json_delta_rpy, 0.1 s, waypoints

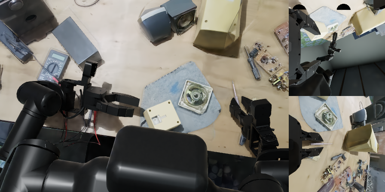R 305 -288 19, 62 19 -76, 30 -95 0, 27. L 217 42 148, -9 -99 4, -41 8 91, 107. Camera 97 16 1103, 17 2 -99, 14 -99 0

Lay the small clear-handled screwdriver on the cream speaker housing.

{"right": {"position": {"x": -0.3, "y": 0.2, "z": 0.0}, "rotation": {"roll": 0.1, "pitch": 0.8, "yaw": -0.1}, "grip": 0.00}, "left": {"position": {"x": 0.2, "y": -0.1, "z": 0.4}, "rotation": {"roll": -0.3, "pitch": -0.1, "yaw": -0.4}, "grip": 1.00}}
